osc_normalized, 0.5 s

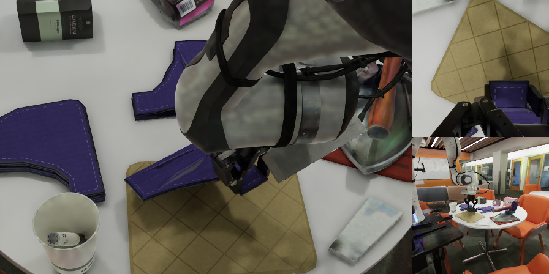R 497 45 107, -2 1 -100, -55 84 2, 49. Camera -14 191 871, 60 -9 -79, -5 -100 8

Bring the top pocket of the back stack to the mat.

[-0.200, -0.131, -0.224, 0.000, 0.000, 0.000, 0.79]
